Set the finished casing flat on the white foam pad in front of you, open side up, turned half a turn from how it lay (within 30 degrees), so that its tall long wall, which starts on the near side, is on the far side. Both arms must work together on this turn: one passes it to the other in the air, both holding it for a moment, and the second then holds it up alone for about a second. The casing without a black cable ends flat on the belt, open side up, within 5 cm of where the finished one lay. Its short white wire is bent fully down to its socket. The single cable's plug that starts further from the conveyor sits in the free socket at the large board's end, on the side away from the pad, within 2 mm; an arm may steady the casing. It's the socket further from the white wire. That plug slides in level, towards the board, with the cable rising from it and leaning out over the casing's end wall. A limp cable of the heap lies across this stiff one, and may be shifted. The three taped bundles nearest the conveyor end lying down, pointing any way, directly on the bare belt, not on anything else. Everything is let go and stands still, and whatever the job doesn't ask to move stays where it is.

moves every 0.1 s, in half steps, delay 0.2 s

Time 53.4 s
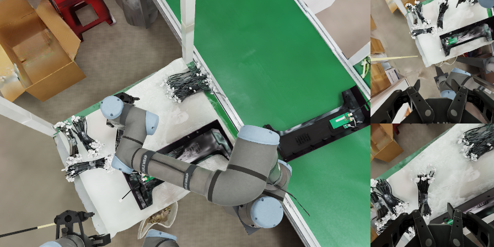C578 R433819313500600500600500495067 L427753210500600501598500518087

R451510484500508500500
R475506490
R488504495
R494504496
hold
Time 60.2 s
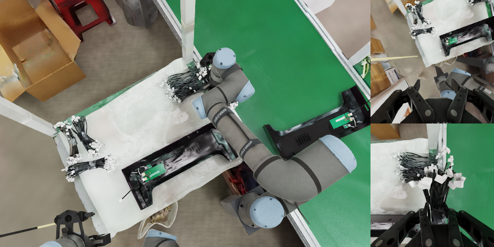C578 R540822365500600500587500550045 L427753210500600501598500518087

R717518618
R719520618
R719520616
R719520616
R719520616
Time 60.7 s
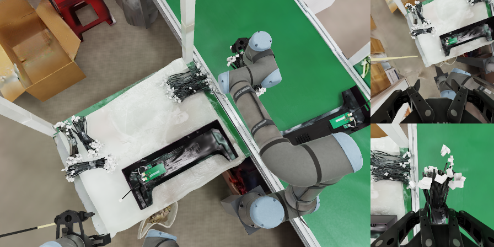C578 R572823384500600501586500551045 L427753210500600501598500518087

R719520616
R719522616
R707532611
R694542604
R659570585
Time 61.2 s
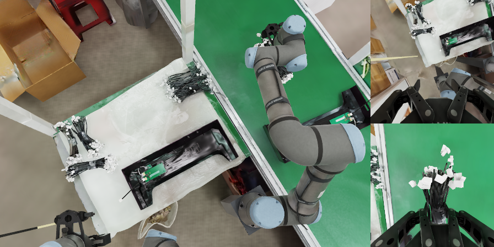C578 R604826402500600501586500551045 L427753210500600501598500518087

R627596567
R592612547
R565622533
R540604519
R523584510
